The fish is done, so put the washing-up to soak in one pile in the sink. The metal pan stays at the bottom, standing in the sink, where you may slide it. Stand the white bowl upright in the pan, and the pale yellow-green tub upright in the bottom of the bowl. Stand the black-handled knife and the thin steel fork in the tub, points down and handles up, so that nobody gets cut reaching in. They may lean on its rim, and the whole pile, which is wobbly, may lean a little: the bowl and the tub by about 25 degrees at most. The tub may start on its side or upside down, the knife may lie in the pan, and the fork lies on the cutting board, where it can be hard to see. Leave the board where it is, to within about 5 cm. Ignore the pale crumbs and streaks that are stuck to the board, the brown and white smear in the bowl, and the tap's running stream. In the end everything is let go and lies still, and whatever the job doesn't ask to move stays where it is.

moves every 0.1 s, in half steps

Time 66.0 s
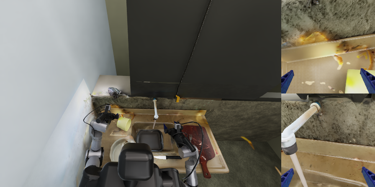C548 R572731373474525593597503526104e592744253 L438734396511557581599501486103e419742304

R478510491487494499492
R453520482477488499492
R418530468462478498480
R396542457449472497484
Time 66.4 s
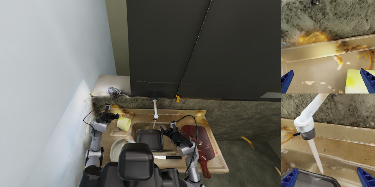C548 R560738367464546581593511535086e598738260 L438734396511557581599501486103e419742304

R391538449449472497476
R391540443449474497483
R392538434449476497486
R392536430449478497493
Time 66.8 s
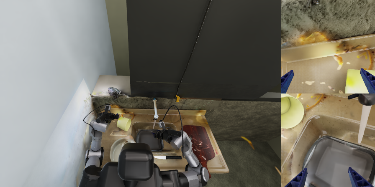C548 R536746354452572550586526543062e603728280 L438734396511557581599501486103e419742304

R393534422452480496500
R396532414454482497500
R397528411457486500500e469472574
R403526408460488499500e468472567
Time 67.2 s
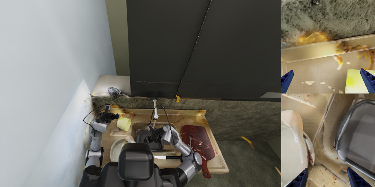C548 R514753335449584518582541541060e596724297 L438734396511557581599501486103e419742304

R433520431469490497500
R452514451479492498500
R476506478489498500500e494490515
R494502493e507486505
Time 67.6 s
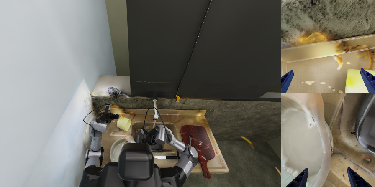C548 R506755327449586504580546538060e592722304 L438734396511557581599501486103e419742304

hold
hold
hold
R485524501
R471548502
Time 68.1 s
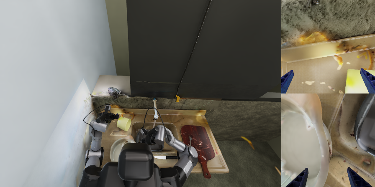C548 R504758327449586505581545538060e591723304 L438734396511557581599501486103e419742304

R464564499
R461570502e477528498
R470554499e483520500
R482534497
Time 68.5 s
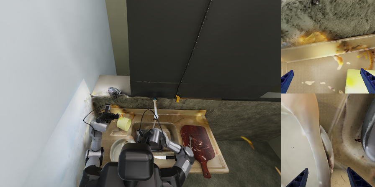C548 R498770328449586504580546538060e587728303 L438734396511557581599501486103e419742304

R491514501500500500460
R498504499500498500460
R500500500500500500460
R500500500500500500473
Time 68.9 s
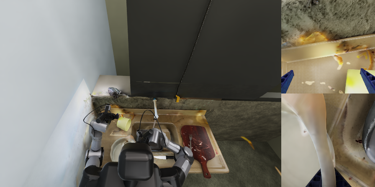C548 R497771328449586504580546538016e586729303 L438734396511557581599501486103e419742304

R500500500500500500485
R500500500500500500485
R500500500500500500485
R504476500
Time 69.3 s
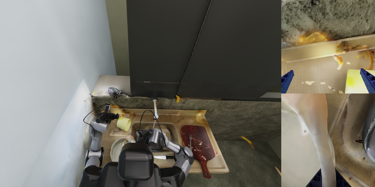C548 R497770327449586504580546538016e587728303 L438734396511557581599501486103e419742304

R509450499
R551444503498512499490
R595454498496520500490
R623474503492524499490
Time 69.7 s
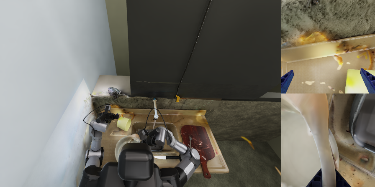C548 R511761327450587505584547529015e596722298 L438734396511557581599501486103e419742304

R630484508492526499490
R626494534492526499490
R619502557492524499490
R610510582491524501490
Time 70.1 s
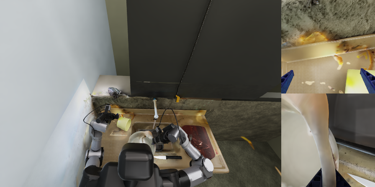C548 R537761335452587508587547512015e608715286 L438734396511557581599501486103e419742304

R604516596491524501490
R590528595492522499490
R579540584494518500490
R558554561494512500490e486502525
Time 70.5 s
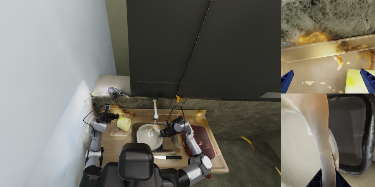C548 R555768353453588510588547498015e606715290 L438734396511557581599501486103e419742304

R542564542496510500490e486508520
R524578527497506501490
R513586516
R505576504
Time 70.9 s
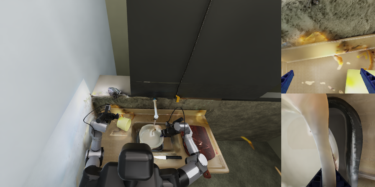C548 R560784358454588510588547495015e603719292 L438734396511557581599501486103e419742304

R503562499
R500532500
R501510503
R502500505
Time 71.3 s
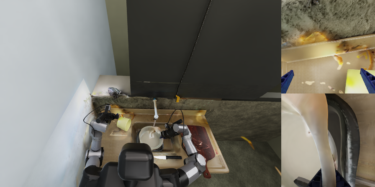C548 R560789358453588509588547494015e601722292 L438734396511557581599501486103e419742304

R502500505
R502500505
R502500505
R500500504
hold
R501506503
R501510503
R499512502
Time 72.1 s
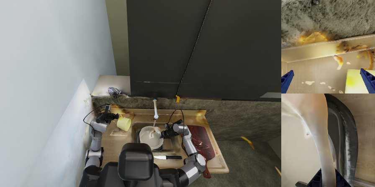C548 R560790358453588510588547494016e601723292 L438734396511557581599501486103e419742304

R498512499
R500512500
R500514500
R500512500
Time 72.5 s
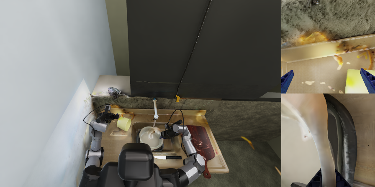C548 R560793358453588510588547494016e600723292 L438734396511557581599501486103e419742304

R501510498
R501508498
R499506497
R498504499
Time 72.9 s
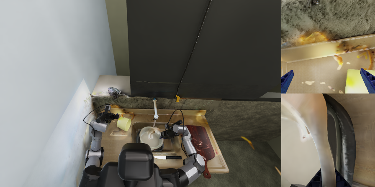C548 R560793358453588511588547494016e600724292 L438734396511557581599501486103e419742304

R498504499
R499504497
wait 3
R498500493503500499490
R498498489504500500490
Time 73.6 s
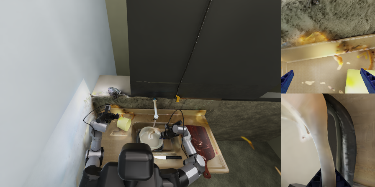C548 R560794358454588512588547494016e601724290 L438734396511557581599501486103e419742304

R499496485506500500490
R499494487506500500490
R497498490503498499527
R497498497500498500527
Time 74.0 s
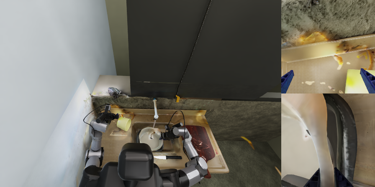C548 R560793356454587515588547496029e603724287 L438734396511557581599501486103e419742304

R499500497500500500520
hold
R500500496
R501500496
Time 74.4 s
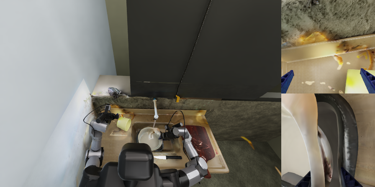C548 R560793356454587515588547496041e603723286 L438734396511557581599501486103e419742304

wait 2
R504480495
R509458493
R523426492
R537408487
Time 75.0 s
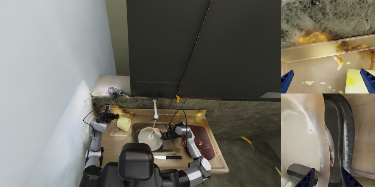C548 R564782354454588514588547496041e607719284 L438734396511557581599501486103e419742304

R503412486507502509500
R460426482512506518500
R412446478518510526500
R383456480522512532500
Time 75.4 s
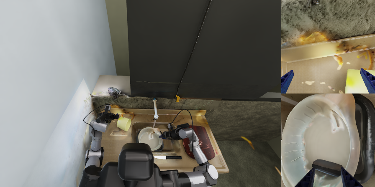C548 R553768351443578527580560496041e610717275 L438734396511557581599501486103e419742304

R369464479521510534500
R371464488522510532500e474566456
R373468502522510532500e462574472
R374470515519510533500
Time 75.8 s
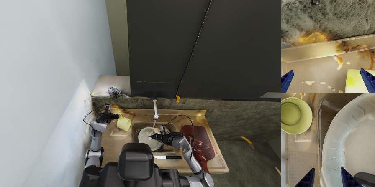C548 R526761351430557543563577500041e604730267 L438734396511557581599501486103e419742304

R375478529519510533500
R377480540520510531500
R378484553518508531500
R380486565518508531500
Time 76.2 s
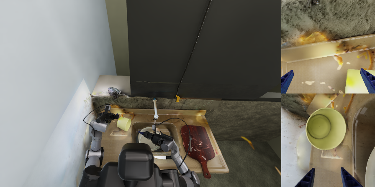C548 R502758361424533556545589508041e590745269 L438734396511557581599501486103e419742304

R388490566516510530500
R394492562516510530500
R422496545511506521500
R448500529506504513500
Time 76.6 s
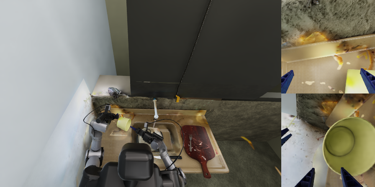C548 R483756372423514563529594515041e573754274 L438734396511557581599501486103e419742304

R476496517504502506500e472510506
R489498502
hold
hold
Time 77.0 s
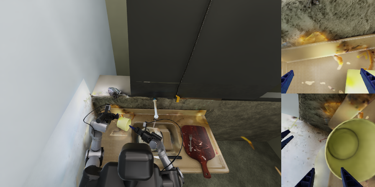C548 R481756373423512563528595516041e569755275 L438734396511557581599501486103e419742304

hold
R478498517498502499500
R458498531498504495500
R442498540
R438504544
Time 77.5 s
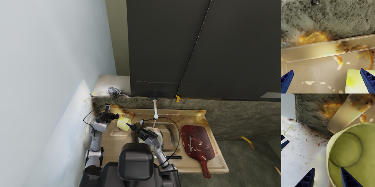C548 R472756380425514565530594515041e562756281 L438734396511557581599501486103e419742304

R454508536e482486547
R470504521e501486537
R488504508501500498460
R495500502501500498460
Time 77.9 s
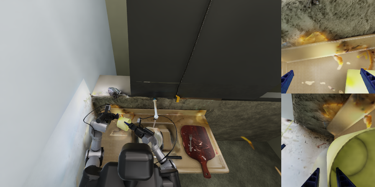C548 R467757384425514565531594515017e560754287 L438734396511557581599501486103e419742304

R500500500500500500474
R498498499500500500493e510496506
R498498499502500501494e510496506
R496498499502500501494
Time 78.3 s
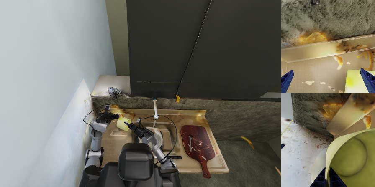C548 R467758384425514565531594515007e561753288 L438734396511557581599501486103e419742304

hold
hold
hold
hold
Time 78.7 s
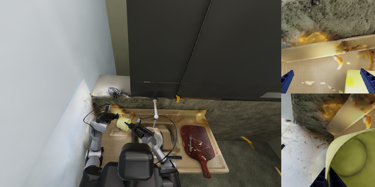C548 R467758384425514565530594514007e561753287 L438734396511557581599501486103e419742304

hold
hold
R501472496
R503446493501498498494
